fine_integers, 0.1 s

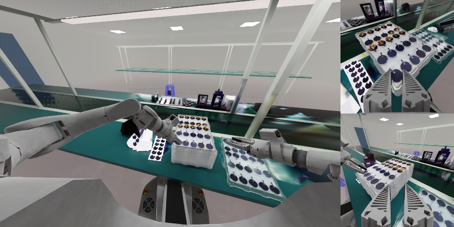R 182 -336 228, 77 43 -47, 49 -87 0, 50. L 230 -29 175, 38 -47 -80, -77 -64 0, 39. Base. Camera -235 24 658, 86 1 -51, 1 -100 0
18234,-33609,22785,-24129,-6261,-14445,4952,23028,-2930,17547,24822,-11666,8352,3866,0,0,0

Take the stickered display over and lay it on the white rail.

18255,-33604,22776,-24147,-6246,-14461,5068,23101,-3202,17988,24820,-11641,8251,2505,-8,-5,-1
